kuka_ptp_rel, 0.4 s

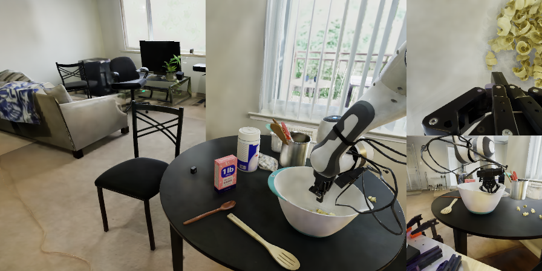R joints -14 21 0 -134 -15 160 -16, 520 -131 79, 6 -13 -99, -29 95 -14, 0. Camera -93 513 701, 87 -25 -42, -28 -96 0

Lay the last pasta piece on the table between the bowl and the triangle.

PTP_REL {A1 9.51, A2 2.28, A3 -9.41, A4 -1.53, A5 -17.18, A6 5.85, A7 12.56}
GRIP(24.4)
